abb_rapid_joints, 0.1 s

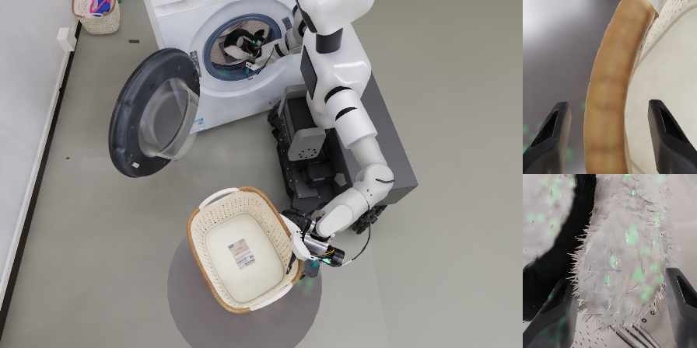R joints 11 -31 -4 33 -64 14 47, 123 -473 394, 16 -91 -39, 80 -12 59, 35. L joints 32 80 34 15 -95 31 39, 219 534 607, 47 49 -73, 82 -54 17, 34. Camera 360 616 1438, -13 -40 -91, -97 23 4
T_ROB_R: MoveAbsJ [11.0,-31.4,-3.7,32.6,-63.9,14.4,47.3], vmax, fine, tool0;
T_ROB_R: g_MoveTo 34.6;
T_ROB_L: MoveAbsJ [31.8,79.8,33.7,15.5,-95.0,31.5,39.2], vmax, fine, tool0;
T_ROB_L: g_MoveTo 33.6;

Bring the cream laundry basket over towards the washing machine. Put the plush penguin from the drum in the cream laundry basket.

T_ROB_R: MoveAbsJ [10.6,-31.5,-3.6,33.5,-64.0,13.5,47.1], vmax, fine, tool0;
T_ROB_R: g_MoveTo 0.0;
T_ROB_L: MoveAbsJ [31.8,79.8,33.6,15.4,-95.0,31.6,39.2], vmax, fine, tool0;
T_ROB_L: g_MoveTo 0.0;
